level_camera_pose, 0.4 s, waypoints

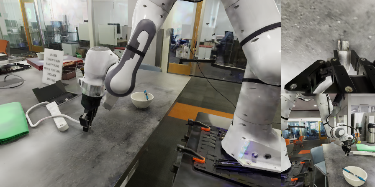R -215 430 623, -21 98 2, -16 -1 -99, 27. Camera 461, 1 39 92, 100 -3 0
R446608406479598502484499401027

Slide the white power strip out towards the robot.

R470603397480598506470500405000
